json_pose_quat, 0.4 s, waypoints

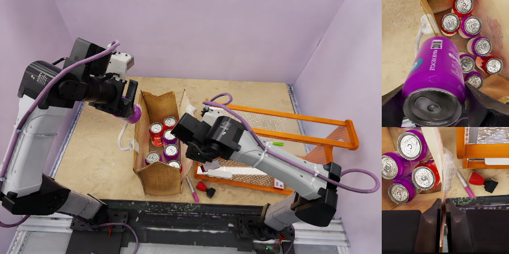R 180 -29 245, 52 11 -85, -15 -96 -22, 4. L 258 196 371, 60 -18 -78, -32 -95 -2, 66. Camera -127 -15 860, 55 0 -83, 4 -100 2
{"right": {"position": [0.180, -0.029, 0.245], "rotation": [0.085, -0.955, 0.103, -0.263], "gripper": 0.004}, "left": {"position": [0.258, 0.196, 0.371], "rotation": [0.042, 0.931, -0.154, 0.328], "gripper": 0.066}}

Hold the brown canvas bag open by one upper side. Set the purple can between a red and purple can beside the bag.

{"right": {"position": [0.180, -0.030, 0.245], "rotation": [0.084, -0.955, 0.103, -0.264], "gripper": 0.001}, "left": {"position": [0.323, 0.320, 0.376], "rotation": [-0.038, 0.922, -0.032, 0.384], "gripper": 0.050}}
